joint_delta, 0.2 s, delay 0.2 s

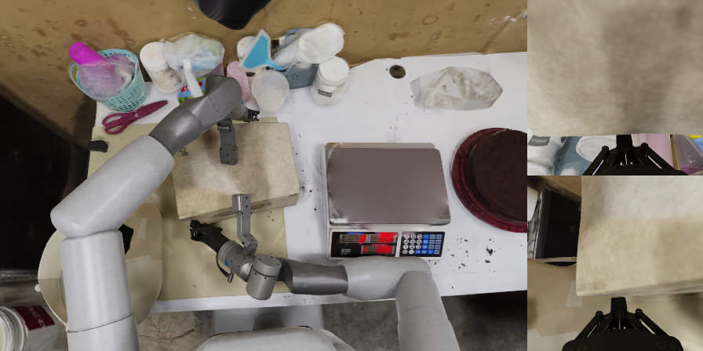R joints 35 18 -83 -112 97 -15 -49, 333 178 119, 57 66 -48, 13 -65 -75, 0. L joints -99 8 118 -50 26 -48 -33, 609 23 147, 28 -20 -94, 23 96 -14, 0. Camera 174 8 975, 31 -2 -95, -7 -100 0

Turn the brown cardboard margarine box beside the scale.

R500447525550505470472500 L504482500499532480533500
